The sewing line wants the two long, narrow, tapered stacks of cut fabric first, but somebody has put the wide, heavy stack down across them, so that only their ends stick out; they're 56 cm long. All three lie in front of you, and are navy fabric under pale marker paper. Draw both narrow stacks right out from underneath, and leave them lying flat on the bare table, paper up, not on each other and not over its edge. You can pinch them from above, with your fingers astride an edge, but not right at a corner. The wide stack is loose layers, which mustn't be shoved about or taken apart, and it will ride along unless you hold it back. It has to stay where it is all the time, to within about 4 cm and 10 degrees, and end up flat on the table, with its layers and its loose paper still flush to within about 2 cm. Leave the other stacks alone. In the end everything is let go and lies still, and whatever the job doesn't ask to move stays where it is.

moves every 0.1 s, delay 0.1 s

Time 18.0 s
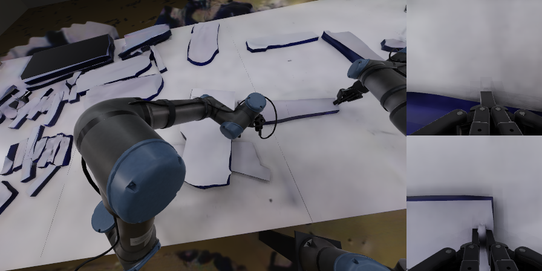C561 R674679396471596503595530492010 L525681359485597517488515402000

R517501495
R517501495500501500491
R514501496
R507500498500501500528 L502500500498500500500
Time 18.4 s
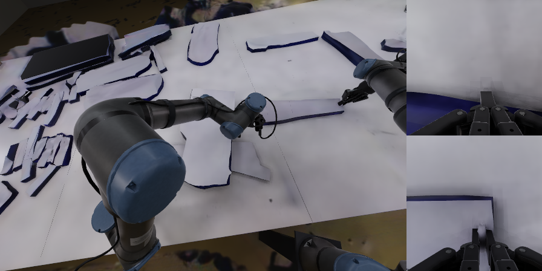C561 R680679394471596503595530490010 L525681359485597517488515402000

R502500500500500500528 L503500500495499501500
R500498500500500500528 L504500500491499501500
R500497500500500500517 L504501499488499502500
R500491500 L503501500489499501500
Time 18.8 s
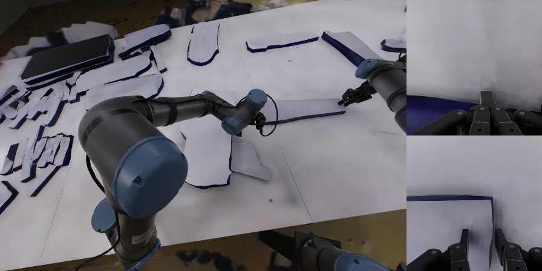C561 R681679394471596503595530490035 L526681359484598509488508401000

R500485501 L502501500492499501500
R500480501 L501500500494499500500
R500480501 L501500500494500501500
R500480501 L501500500494500501500
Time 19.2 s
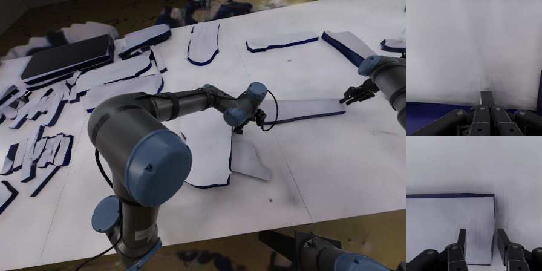C561 R681675394470596503595530489037 L527681359483599499490497401000

R500481501 L501501500495500501500
R500481501 L501500500495499500500
R500481501 L501500500495499500500
R500485501 L500500500496500500500
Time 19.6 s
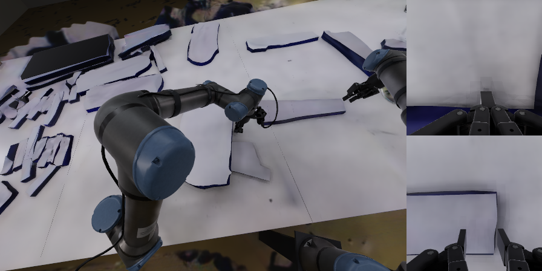C561 R681669394470596503595530489037 L527681359482598492490490401000

R500487501 L500501500496500501500
R500488500 L500501500496500501500
R500486501 L501500500496500501500
R500486501 L500500500496500500500
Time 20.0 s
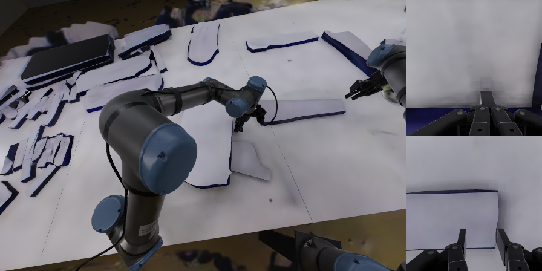C561 R681665394470596503595530489037 L527681359482597487491485402000

R500487501 L500500500497500500500
R500489500 L500501500497499500500
R500490500 L500501500497500501500
R500490501
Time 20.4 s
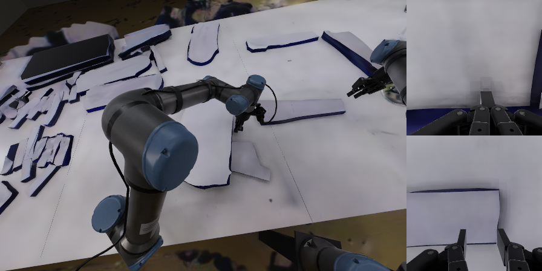C561 R681661394470596503595530489037 L527681359481597483491481402000

R500491501 L500500500498500500500
R500492501 L500500500498500500500
R500493501
R500492501 L500500501498500501500
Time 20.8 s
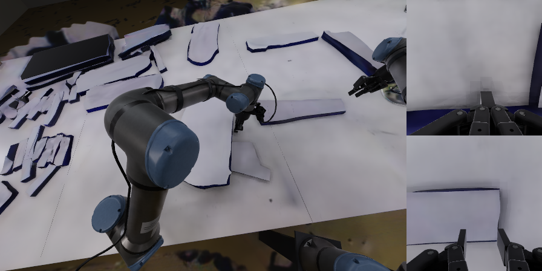C561 R681659394470596503595530489037 L527681359481596481491479403000

R500493501
R500494500
R500494500 L500500500498500500500
R500494500
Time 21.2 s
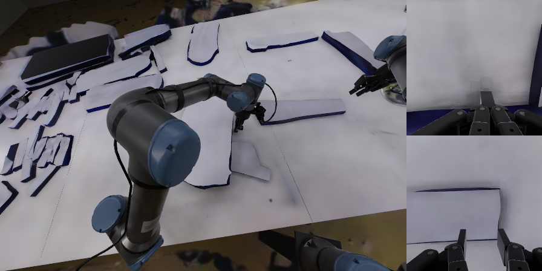C561 R681658394471596503595530489037 L527681359480596479491477403000

R500494501
R500494501
R500494501 L501500500499500500500
R500495500
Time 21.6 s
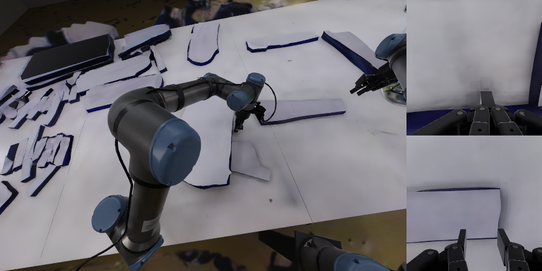C561 R681656394471596503595530489037 L527681359481596478491476403000

R500495501 L500500499498500500500
R500495501
R500495501
R499495500 L501500501499499500500
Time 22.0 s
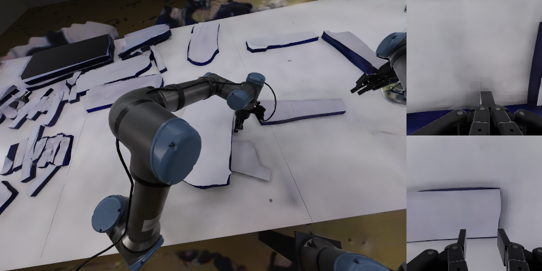C561 R681655394471596503595530489037 L527681359480595477491474404000

R499495500
R500496500
R500497501
R500498501
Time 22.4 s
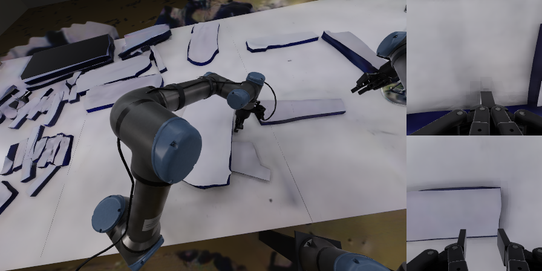C561 R681655394471596503595530489037 L527681359481595476492474404000

R500498501
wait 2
R495499501
R482498502500498500500
R463496504500496500500
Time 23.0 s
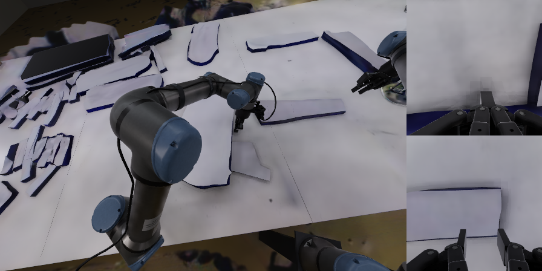C561 R680654394471596503595530490037 L527681359481595476492474404000

R443495505500494500500
R426494503500494500500
R411494498500492500500
R399494490500491500500
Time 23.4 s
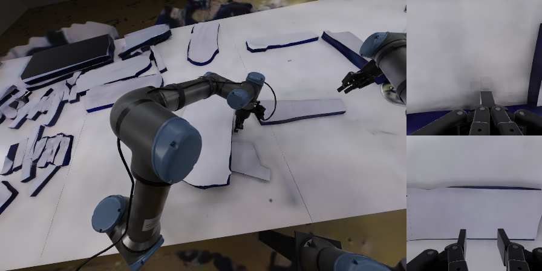C561 R664653395471596501595529495037 L527681359481595476492474404000

R391495481500490500500
R387497470500490500500
R387499458500489500500
R389502446500488500500
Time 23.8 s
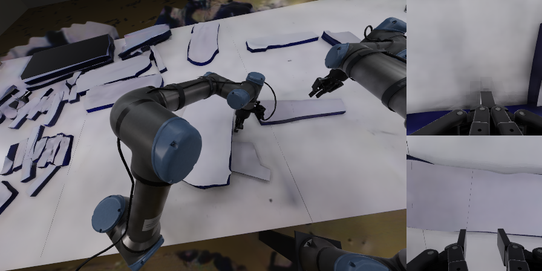C561 R621651387471596497595529508037 L527681359481595476492474404000

R396505437501488500500
R404508429501489500500
R417511424500489500500
R429513422500490500500
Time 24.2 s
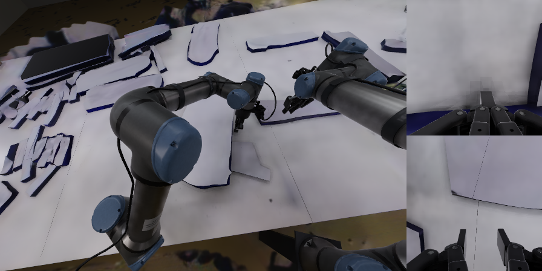C561 R588653367471596494593529521037 L527681359481595476492474404000

R442514423500490500500
R453514428500491500500
R464514435500492500500
R474513446500494501500
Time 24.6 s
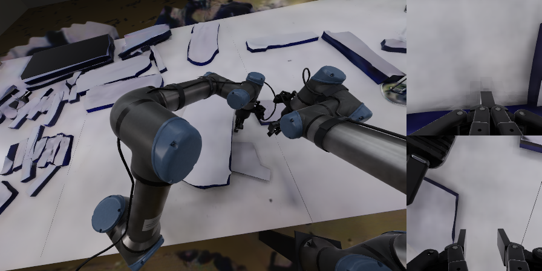C561 R565658336473596490590529533037 L527681359481595476492474404000

R483510459500496501500
R490506475
R495503489
R499501497
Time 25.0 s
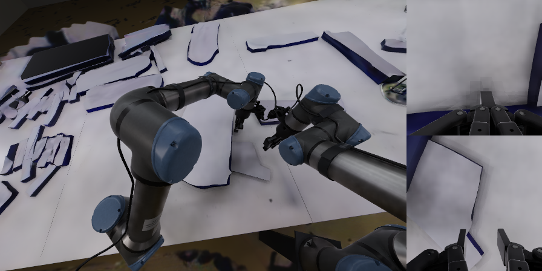C561 R559661323473595488588530538037 L527681359481595476492474404000

hold
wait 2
R498506500 L500500498498500501500
R497511500 L499500497495500501500
R495515499 L499500496494500501500
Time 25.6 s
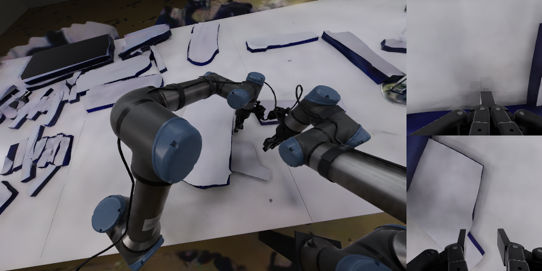C561 R558662322472595488588530538037 L527681359480595474492472404000

R495515498 L499500497494500501500
R495515498 L500500497495500502500
R496515499 L500500497494500502500
R496515499 L499500496494500502500
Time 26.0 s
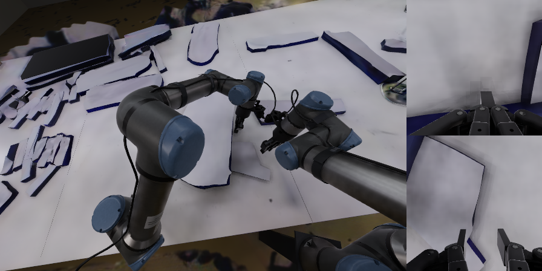C561 R557667322472595488588530538037 L527681357479592467493465407000

R495515499 L499500496494500501500
R495516499 L499500497495500501500
R495516499 L499500497494500501500
R496516498 L499500497494500502500
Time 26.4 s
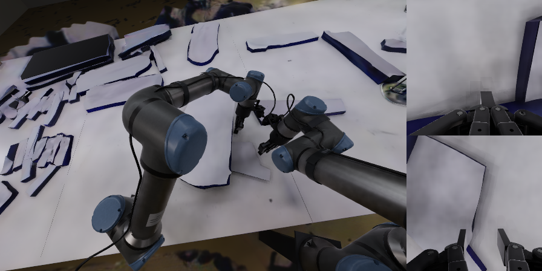C561 R555672322472595488588530538037 L527681356477589461494459409000

R496515498 L499500497494500502500
R496514498 L499500497495500501500
R496512498 L498500497494500501500
R497510498 L498500496494500501500
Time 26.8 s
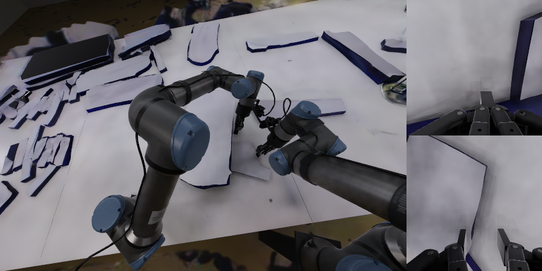C561 R554677321472595488588530538037 L526681355476586455495452412000

R498509499 L498500496494500502500
R499507499500499499463 L499500496495500502500
R499505499500499499463 L499500497495500502500
R499503499500500500464 L499500497496500501500
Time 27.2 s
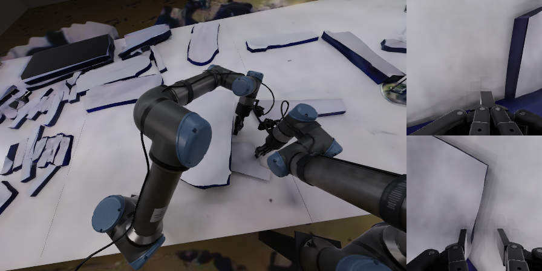C561 R553680321473596488588530538029 L526680354474582449496446416000

R500502500500500500479 L498500497
R500501500500500500491 L498500497
R500501500500500500491 L498500498
R506501499500500500491
